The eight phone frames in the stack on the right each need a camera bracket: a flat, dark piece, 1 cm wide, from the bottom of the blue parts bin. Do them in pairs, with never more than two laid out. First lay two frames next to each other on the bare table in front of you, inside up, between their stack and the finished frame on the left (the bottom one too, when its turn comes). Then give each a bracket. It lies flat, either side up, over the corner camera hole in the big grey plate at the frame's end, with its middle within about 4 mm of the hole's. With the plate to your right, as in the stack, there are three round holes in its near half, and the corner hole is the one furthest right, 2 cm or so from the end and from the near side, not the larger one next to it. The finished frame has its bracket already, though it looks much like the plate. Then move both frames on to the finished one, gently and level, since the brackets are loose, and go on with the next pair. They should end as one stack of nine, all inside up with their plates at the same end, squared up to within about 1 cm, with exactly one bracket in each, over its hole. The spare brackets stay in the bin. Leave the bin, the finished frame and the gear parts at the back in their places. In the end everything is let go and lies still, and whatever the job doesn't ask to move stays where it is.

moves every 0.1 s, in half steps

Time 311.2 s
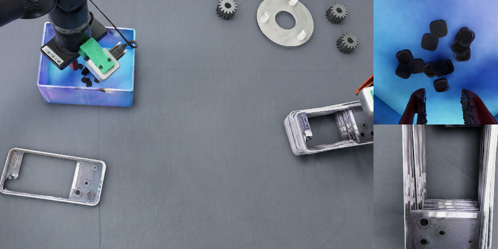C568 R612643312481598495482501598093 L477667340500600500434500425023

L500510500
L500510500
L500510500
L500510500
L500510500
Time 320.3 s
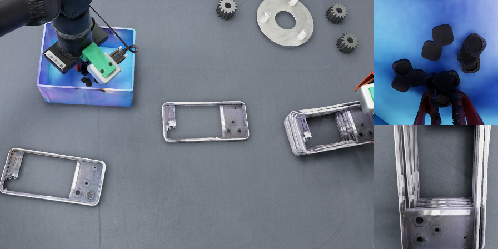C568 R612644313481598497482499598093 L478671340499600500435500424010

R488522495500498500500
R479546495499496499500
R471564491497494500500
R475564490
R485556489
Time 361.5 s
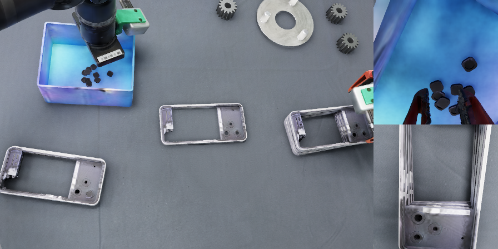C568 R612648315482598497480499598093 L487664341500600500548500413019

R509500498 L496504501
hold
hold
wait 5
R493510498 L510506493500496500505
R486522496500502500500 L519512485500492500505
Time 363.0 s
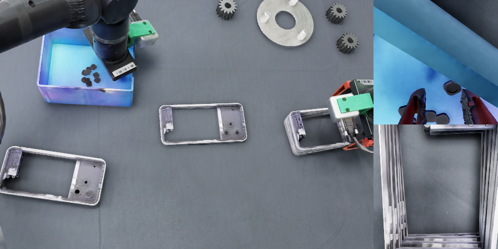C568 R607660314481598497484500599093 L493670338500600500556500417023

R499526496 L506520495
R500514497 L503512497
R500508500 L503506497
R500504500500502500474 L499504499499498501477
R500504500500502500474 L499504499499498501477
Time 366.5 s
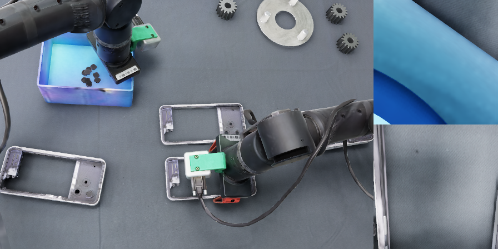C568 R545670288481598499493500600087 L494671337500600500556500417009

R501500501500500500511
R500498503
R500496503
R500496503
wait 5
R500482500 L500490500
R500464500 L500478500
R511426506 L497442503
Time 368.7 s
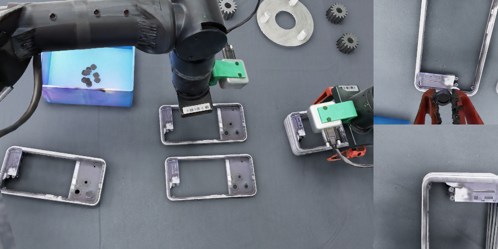C568 R596651308481598495482501598093 L531651315514599501518499402009

R623494551500508497500 L613530458505526490492
R586494536501506499500 L595546474503516495492
R557494524 L579552489502510496492
R526496511 L548540503
R512496505 L528526507
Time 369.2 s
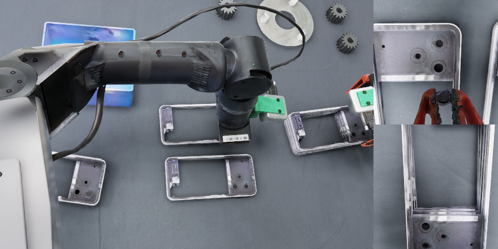C568 R611651314481598496484501599093 L549662309518598500507499400009

R503498500 L509508510
R501498501 L502498511
L497494511
L497494511
L497494511
L497494511
L497494511
L497496508
L498496507
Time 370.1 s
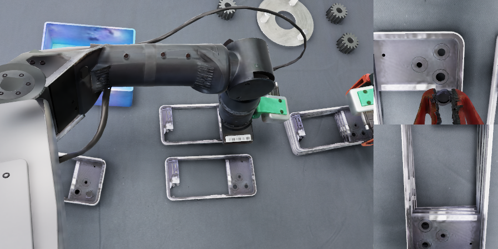C568 R611651314481598496485501599093 L550663310518598500507499400009

L498496504
hold
hold
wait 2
L507508499500498500492
L516516499
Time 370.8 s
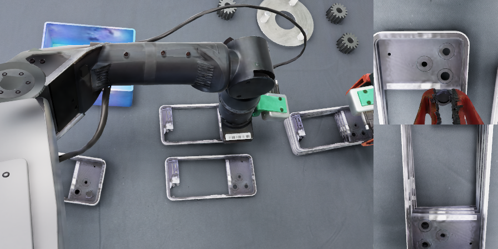C568 R611651314481598496485501599093 L550663311518598502507500400009

L524528497500496500492
L533534489
L529528487
L520520490
L513514494
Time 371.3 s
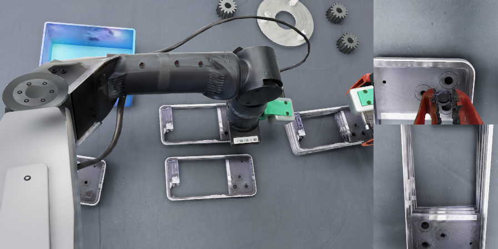C568 R611651314481598496485501599093 L555668311518598502509501400009

L510514493
L509510492
L507506493
L505504493
L503504495
L503504495
L503504495
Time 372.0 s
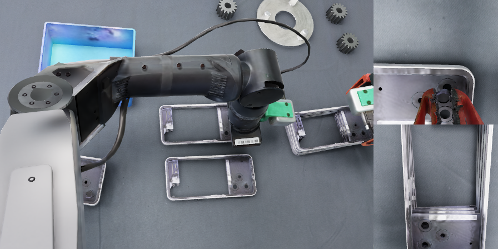C568 R611651314481598496485501599093 L556669311518598502510500400009

L503504495
L503502497
hold
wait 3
L500500500500498500514
L500500500500498500510
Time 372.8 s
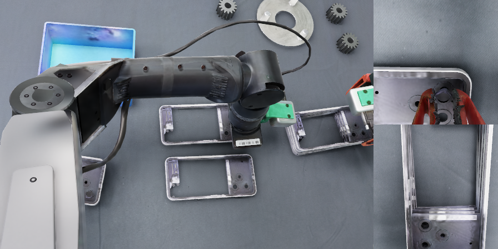C568 R611651314481598496485501599093 L556669310518598502509500400011

L500500500500500500507
hold
hold
hold
L500484500
L500468500
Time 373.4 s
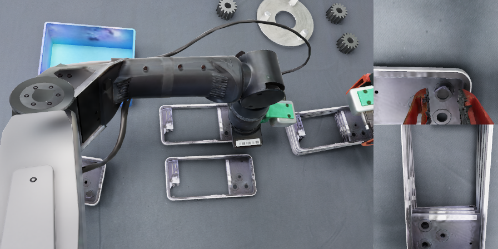C568 R611651314481598496485501599093 L557669310518598501510500400019

L487430506500496500505
L472398517501492501505
L431402537500480506500
L394424555498466510500
L368460562497458511500
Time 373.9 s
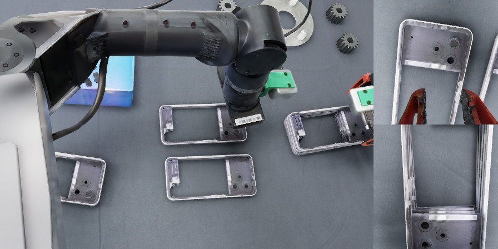C568 R611651314481598496485501599093 L549652313517599500522496403023

L362480562497456511500
L359494559495454510500
L359496559495452510500
L358494560497452511500
L359494559498452513500
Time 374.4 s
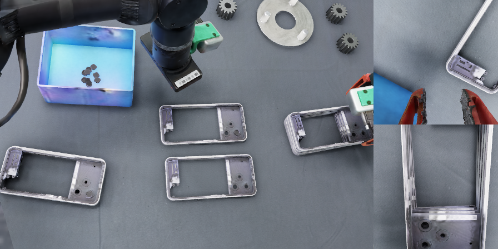C568 R611651314481598496485501599093 L516650327508600500559495419023

L361494558497452511500
L361494558498452510500
L372510553501456510500
L384526545500460508500
L425552527500474506500
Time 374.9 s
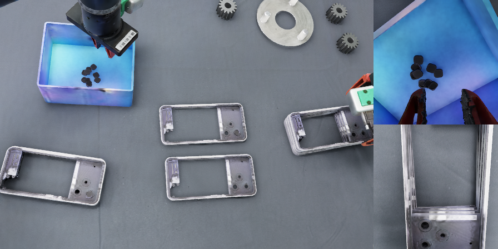C568 R611651314481598496485501599093 L488653339501600501583500445023

L457574512498486504500
L485566498
L497544497
L507516502
L503502503
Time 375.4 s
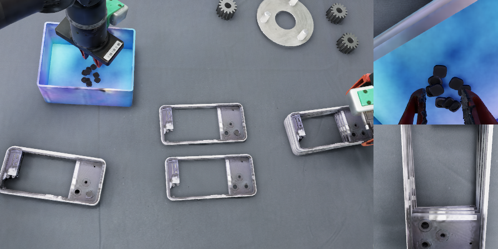C568 R611651314481598496485501599093 L484664339500600499586500449023

hold
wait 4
L503512506
L505526509
L507534505
L510536499
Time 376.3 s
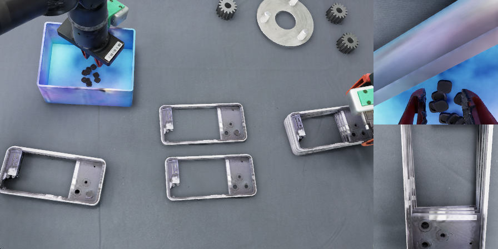C568 R611651314481598496485501599093 L484668341499600500586501449023

L506528497
L504522499
L501512499
L501506499
L501502499500500500477
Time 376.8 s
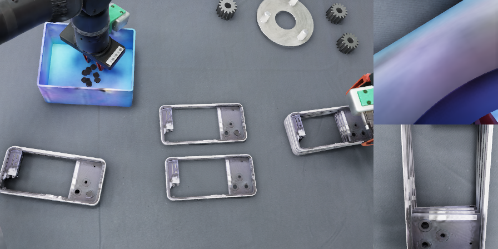C568 R611651314481598496485501599093 L484671341499600500586500449017

L501502499500500500477
L503502497500500500490
L503502497500500500492
L501502499500500500492
L499502499500500500492
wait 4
L500492500
L501480499
L501440499
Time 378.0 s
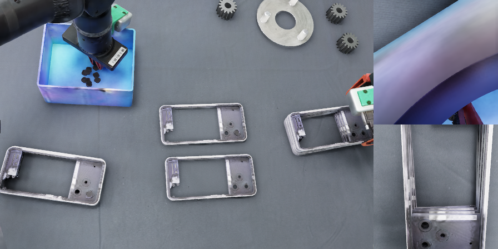C568 R611651314481598496485501599093 L486670340500600499586500448009

L500406503
L507384496503508497492
L521386478503514497492
L551428440502528496492
L572462419505540493492
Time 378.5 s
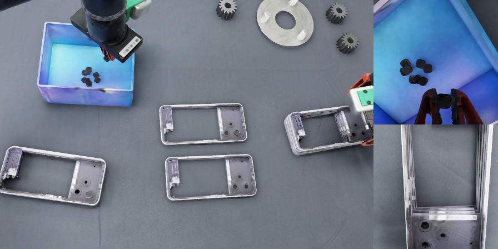C568 R611651314481598496485501599093 L494650333503600501577498437009

L586486401503546492492
L586494398500544492492
L586498398503544492492
L589498399503544492492
L592498396503546492492
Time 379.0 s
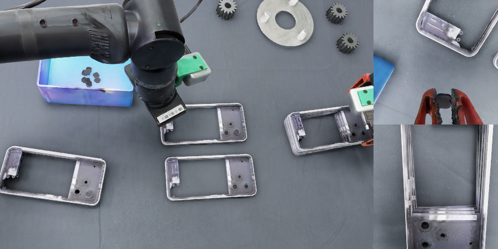C568 R611651314481598496485501599093 L515650309511599501549496413009

L592496399505546493492
L601498396506548492492
L601500396506548492492
L601518409505540493492
L602534425505534493492
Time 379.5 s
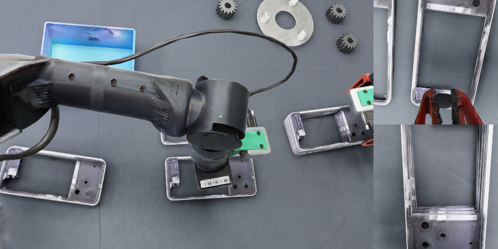C568 R611651314481598496485501599093 L538652288517598503516500401009

L590550451502522496492
L577556469500514497492
L550546490
L530532495
L513514502
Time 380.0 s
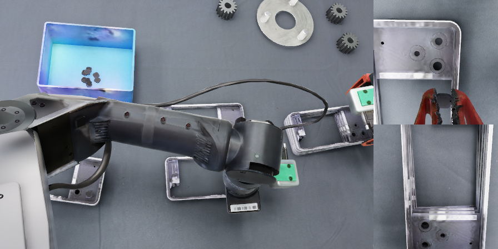C568 R611651314481598496485501599093 L552662282520598501507500400009

L503504503
L498498504
L497498505
L498498504
L498498504
L498498504
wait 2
L510506502
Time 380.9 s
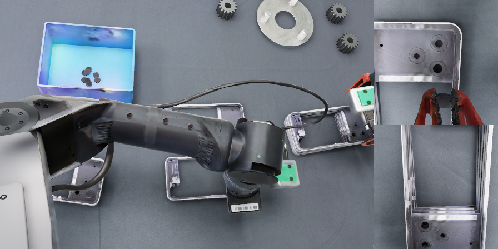C568 R611651314481598496485501599093 L552663282519598501507500400009

L521514503
L535524501
L541532495
L536526495
L527518492497498500492
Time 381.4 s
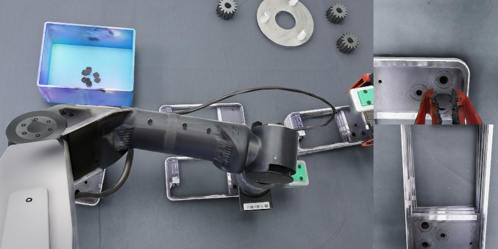C568 R611651314481598496485501599093 L559668283519598502507501400009

L519512497
L513510496
L507506496
L503504495
L502504496
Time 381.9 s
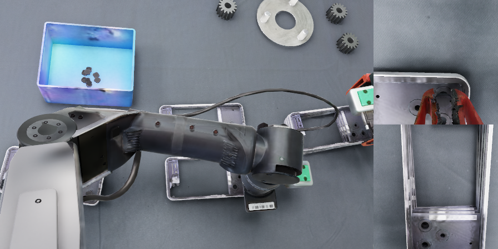C568 R611651314481598496485501599093 L561669283519598502508500400009

L502504496
L502502496
L502502496
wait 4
L500500500500500500514
L500500500500500500510
L501500499500500500507
hold
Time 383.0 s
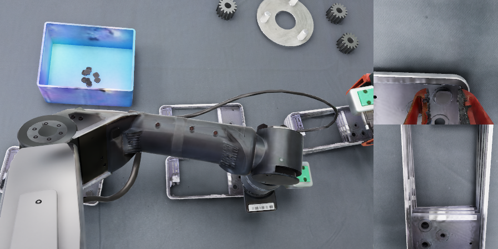C568 R611651314481598496485501599093 L561669283519598502508500400018

hold
hold
L500486500
L500470500
L481460509501500499540
L466456519503502500540
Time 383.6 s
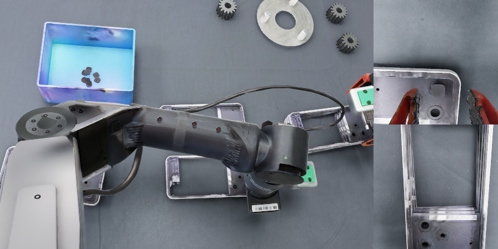C568 R611651314481598496485501599093 L561666282519598501508499400031

L443476527503500500540
L427496536503498500540
L433504528501498501531
L449502521501496501516
L474498513
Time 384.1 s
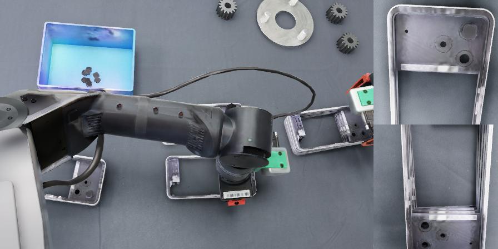C568 R611651314481598496485501599093 L549664287519598502509500400093

L488496508
L494496505
L497494505
L497496505
L496496504
hold
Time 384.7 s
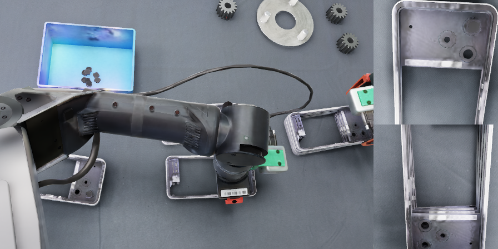C568 R611651314481598496485501599093 L548663288519598502509500400094

hold
hold
hold
L497512500500502500500
L493524498500504500500
L490538498
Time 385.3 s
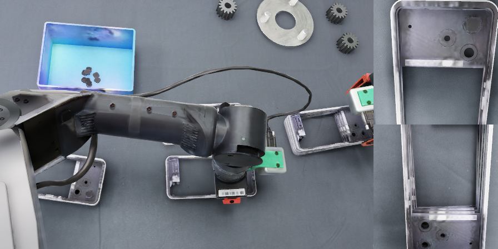C568 R611651314481598496485501599093 L547665288520598502505501400094

L490546495497500503500
L493538498
L497526497
L500514497
L500510497
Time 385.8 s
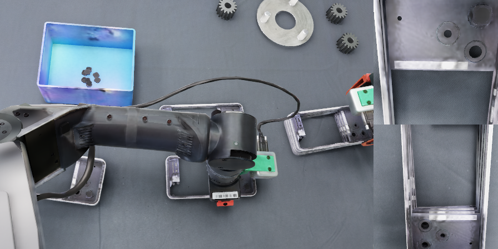C568 R611651314481598496485501599093 L546670288519598501505500400094

L500506500
L500506500
L500506500500500500474
L501506499500500500474
L500504497500500500485
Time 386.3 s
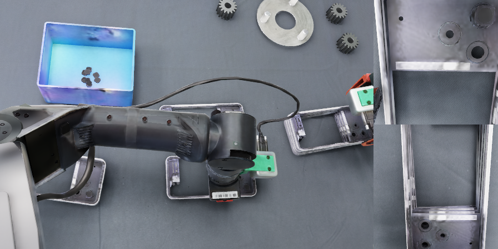C568 R611651314481598496485501599093 L547671288519598501505501400080

L500504497500498500489
L500504497500498500489
L500504497500500500489
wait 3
L500504497
hold
L500504497
hold
hold
L500492497
L500482497
L494456500
L489434502
L459436508503506500490
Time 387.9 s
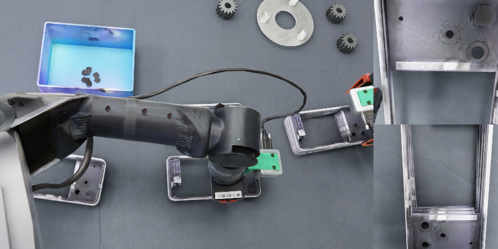C568 R611651314481598496485501599093 L546664287520598500505499400080

L433450503503508500490
L404474500503506500490
L391488498504506502490
L383498495501506501490
L384498494501506501490
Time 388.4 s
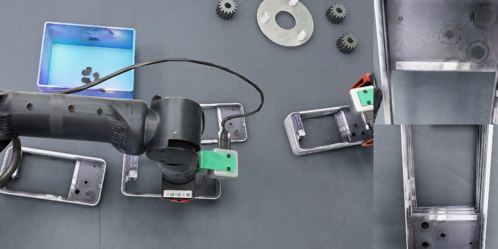C568 R611651314481598496485501599093 L524660285519598500497500400080

L383498495500504503490
L384496494500506503490
L390496494501506501490
L396496494501504501490
L412496495500502500490
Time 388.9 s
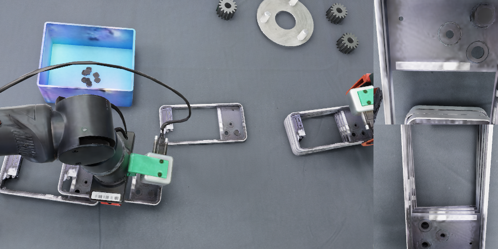C568 R611651314481598496485501599093 L499660283518598498490500401080

L427494496500502500490
L450494499
L466494501
L486494502
L496494504
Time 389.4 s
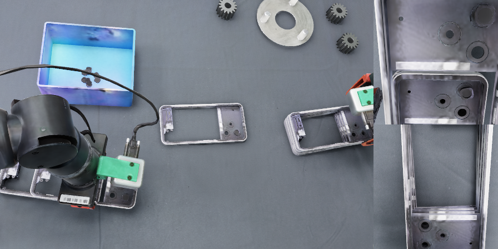C568 R611651314481598496485501599093 L490660282518598497489499401080

L501494504
L501494504
L501494504
L501494504
L500496503
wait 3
L490500501
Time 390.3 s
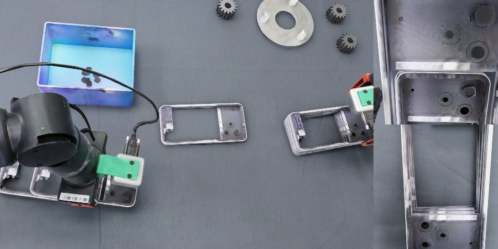C568 R611651314481598496485501599093 L490660283518598498488500401080

L480502502
L457504506
L439508509
L431510510501498501490
L434512508
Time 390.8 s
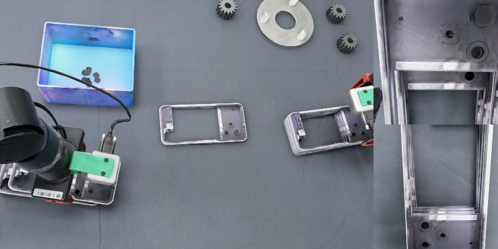C568 R611651314481598496485501599093 L480661284519598498486501401080

L457520503
L476530500
L493528495
L499522496
L502512496
